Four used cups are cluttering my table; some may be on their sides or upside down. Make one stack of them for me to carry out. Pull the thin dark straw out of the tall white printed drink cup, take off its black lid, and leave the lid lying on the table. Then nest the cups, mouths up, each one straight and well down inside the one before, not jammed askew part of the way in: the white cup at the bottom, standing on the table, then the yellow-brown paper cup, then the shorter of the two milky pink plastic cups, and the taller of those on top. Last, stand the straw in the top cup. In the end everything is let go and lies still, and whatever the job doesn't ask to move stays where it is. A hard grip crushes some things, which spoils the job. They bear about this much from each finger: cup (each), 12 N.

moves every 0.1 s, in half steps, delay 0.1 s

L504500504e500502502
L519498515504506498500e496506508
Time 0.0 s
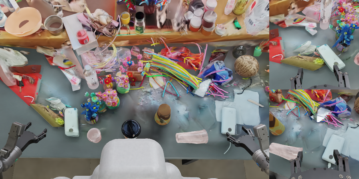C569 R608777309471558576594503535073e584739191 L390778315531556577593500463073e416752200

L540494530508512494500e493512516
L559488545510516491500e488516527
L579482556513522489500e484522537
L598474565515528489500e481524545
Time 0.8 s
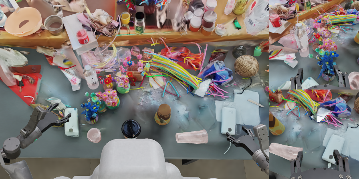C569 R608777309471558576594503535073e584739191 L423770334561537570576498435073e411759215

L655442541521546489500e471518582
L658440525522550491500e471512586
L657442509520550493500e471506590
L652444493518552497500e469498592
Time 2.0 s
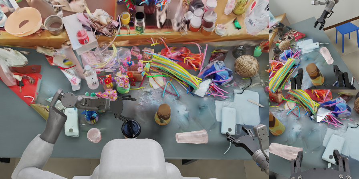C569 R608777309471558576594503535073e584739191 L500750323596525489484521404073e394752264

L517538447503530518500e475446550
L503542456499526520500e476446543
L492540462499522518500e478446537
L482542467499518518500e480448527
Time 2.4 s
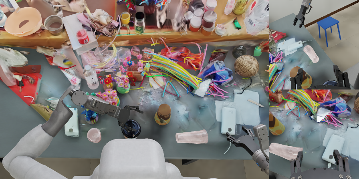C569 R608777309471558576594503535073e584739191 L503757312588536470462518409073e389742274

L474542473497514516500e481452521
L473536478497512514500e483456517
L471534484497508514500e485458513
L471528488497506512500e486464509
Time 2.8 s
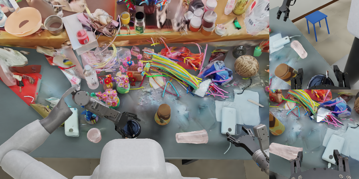C569 R608777309471558576594503535073e584739191 L498765307581544461451512413073e385733278

L473522491497504510500e488470507
L478516493498502508500e492476504
L482512497498502506500e494482502
L490506499e498490502
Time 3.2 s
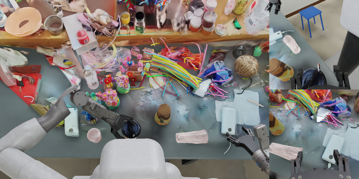C569 R608777309471558576594503535073e584739191 L494769305577548458448507415073e383727279

L496502500e498496502
hold
hold
hold
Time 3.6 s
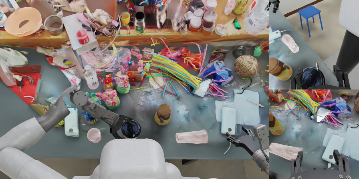C569 R608777309471558576594503535073e584739191 L493770305576549457448506415073e383726279

hold
L502502500500500502460
L504504498500500502460
L506506496500500500463
L508506496500500498482
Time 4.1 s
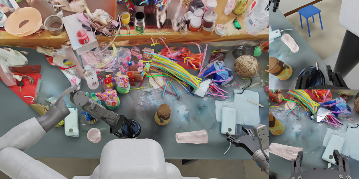C569 R608777309471558576594503535073e584739191 L493770305576549457448506415036e383726280

L508506494500502500492e500488508
L508506494e501484510
L510506495
L516508491
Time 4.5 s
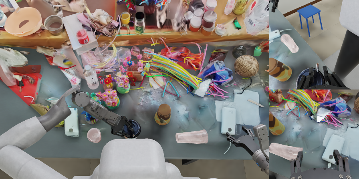C569 R608777309471558576594503535073e584739191 L494771304576549457448506415023e383725281

L517510489
L517512487
L513510489
L511506489e500492506
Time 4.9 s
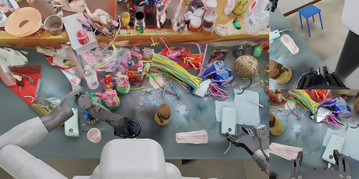C569 R608777309471558576594503535073e584739191 L497773303576549457448506415023e384725282

L510506493e500488506
L508502494
L506500496502500498483
L504500498500500498483
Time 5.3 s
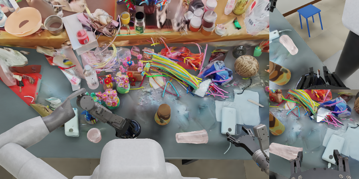C569 R608777309471558576594503535073e584739191 L499774302576549457448506415019e385724283

L500502498500500500491
hold
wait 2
L500496498500500500506
L500490498
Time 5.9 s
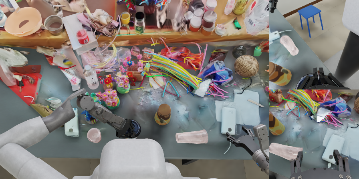C569 R608777309471558576594503535073e584739191 L499774301576549457448507415005e384724283

L502478498
L502468498
L502466498
L502468500
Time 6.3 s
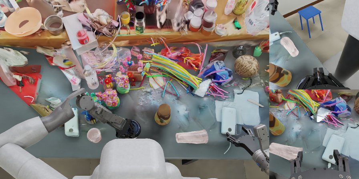C569 R608777309471558576594503535073e584739191 L499770301576549457448506415005e384723283

L500474500e496478506
L500474500e496476504
L500472500
L502468498
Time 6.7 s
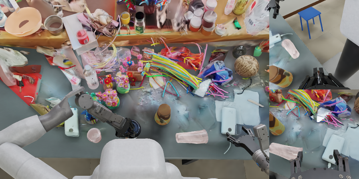C569 R608777309471558576594503535073e584739191 L499765300576549457448506415005e383720283

L502466498
L500474500
L500474500
L500470498
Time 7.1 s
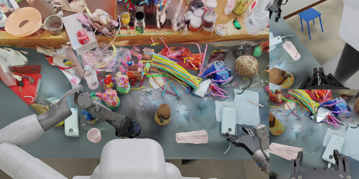C569 R608777309471558576594503535073e584739191 L499760300576549457448506415005e382718283

L502466498
L502468498
L502474498e498480504
L500474498e498478504
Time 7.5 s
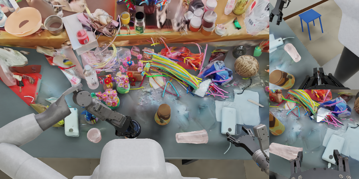C569 R608777309471558576594503535073e584739191 L500754299576549457448506415005e382716283

L500472500
L500468500
L500466498
L502474498
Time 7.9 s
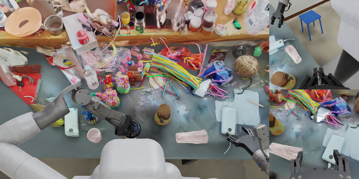C569 R608777309471558576594503535073e584739191 L500749299576549457448506415005e382713284

L502474498
L502470498
L500468498
L500468498
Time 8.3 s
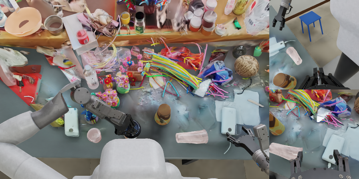C569 R608777309471558576594503535073e584739191 L500744298576549457448506415005e381711284

L500474498e498478502
L502474498e498476502
L502472498
L502470498
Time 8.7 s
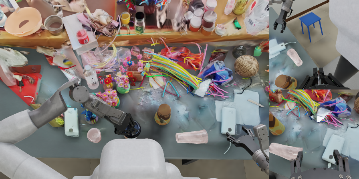C569 R608777309471558576594503535073e584739191 L500738298576549457448506415005e381708284

L500468498
L500474498
L500474498
L502470498
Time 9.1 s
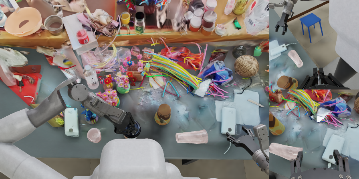C569 R608777309471558576594503535073e584739191 L500733297576549457448506415005e381706284

L502468496
L502468496
L502474496
L502486498e500484502
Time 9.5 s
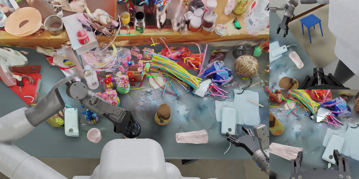C569 R608777309471558576594503535073e584739191 L500728297576549458448506415005e381705285

L500494498e500486500
hold
hold
hold
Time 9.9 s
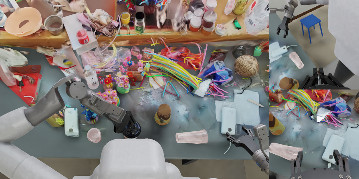C569 R608777309471558576594503535073e584739191 L500727297576549457448507415005e382703285

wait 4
L508502502504504498500e507504510
L528506506514512491500e520518529
L555512509523522483500e541540554
L580510505530530472500e562564567
L598502500532534462500e578584568
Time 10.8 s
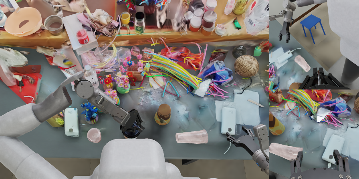C569 R608777309471558576594503535073e584739191 L508728298575549456440524424005e387709292

L606492494531532454500e589598557
L602484492527526452500e594604539
L590478493521520455500e589598521
L570478496514514461500e575580508
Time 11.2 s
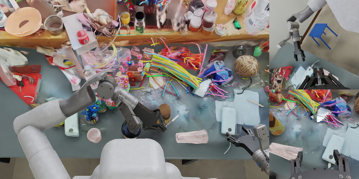C569 R608777309471558576594503535073e584739191 L529727298579536450439559447005e404726302

L542486498507508476500e548550499
L516494501502502492500e520522499
L504498502
hold
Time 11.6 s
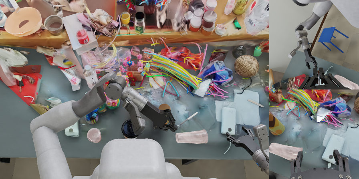C569 R608777309471558576594503535073e584739191 L536724297580527447446570454005e413735303

hold
hold
L502508502e500504498
L504520502504498502500e502504498
L508536502508498506500e502502500
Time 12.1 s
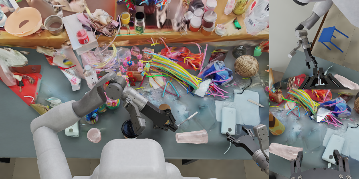C569 R608777309471558576594503535073e584739191 L536725298581528448446570454005e413736303

L510552501513500509500e504502502
L512568503517500511500e506502502
L512582505519498513500e506502502
L512594505523498517500e506502502
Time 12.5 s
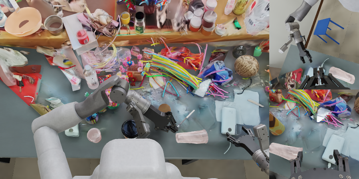C569 R608777309471558576594503535073e584739191 L538737299579539453441571461005e414736303

L508602504527502518500e508502504
L506606502529504516500e510504503
L500610504533506518500e508504502
L496614502535508520500e510504503
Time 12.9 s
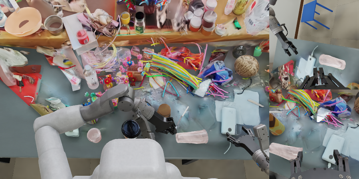C569 R608777309471558576594503535073e584739191 L540759301573558464432570477005e415737303

L492614500535510518500e510504503
L488612501537514518500e508504502
L482608501539516518500e510504501
L482600501539518516500e510504501
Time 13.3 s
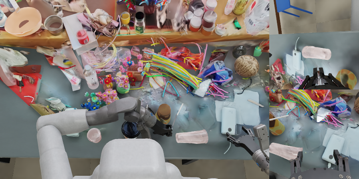C569 R608777309471558576594503535073e584739191 L537783304561576478422563502005e417738304

L478594499537522516500e510504501
L478586497537524516500e512504503
L478580499537524514500e510504501
L480572495535526512500e510504501
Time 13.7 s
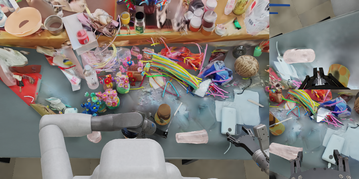C569 R608777309471558576594503535073e584739191 L533801306550587495418549531005e419738304

L480564493533526512500e510502501
L482556493531526510500e510502501
L485548491527526509500e508502502
L487540491525524509500e508502502
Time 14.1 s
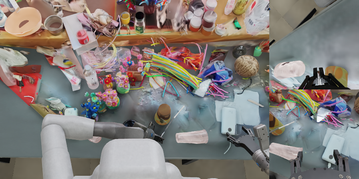C569 R608777309471558576594503535073e584739191 L529814306543590508423532556005e421739304

L488534493522522507500e506502502
L490528493516518505500e504502500
L492522492512514503500e504500500
L496514494510512503500e504500502
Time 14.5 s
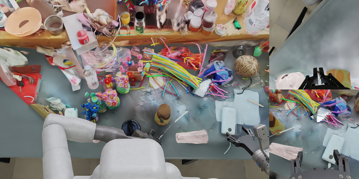C569 R608777309471558576594503535073e584739191 L527820305541590516431519570005e422739304

L496508496506508502500e502500500
Le502500500
hold
hold
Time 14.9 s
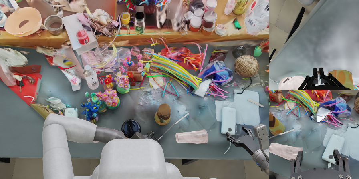C569 R608777309471558576594503535073e584739191 L527821305541589518434516574005e422739304

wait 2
L500508500
L500516500
L500514500
L502514496
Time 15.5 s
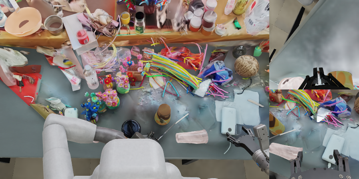C569 R608777309471558576594503535073e584739191 L526823305541589518435516574005e422740304

L502516498
L500516498
L500512498
L502510498
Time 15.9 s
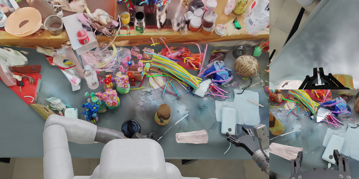C569 R608777309471558576594503535073e584739191 L526825305541589518435516574005e422741304

L502510498
L500508498
L500506496500498500514
L500504498500498500510
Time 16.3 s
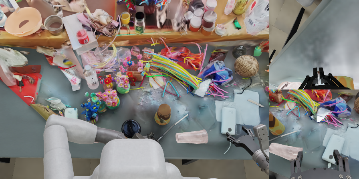C569 R608777309471558576594503535073e584739191 L527827305541589518434516574007e423741304

L500504498500500502506
hold
hold
hold
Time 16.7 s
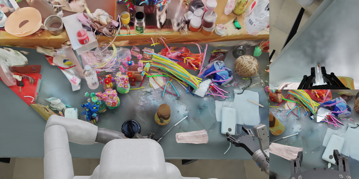C569 R608777309471558576594503535073e584739191 L527827305541589518434515574015e423741303

L500492498
L500480500
L502470502500500498507
L502468506500500498507
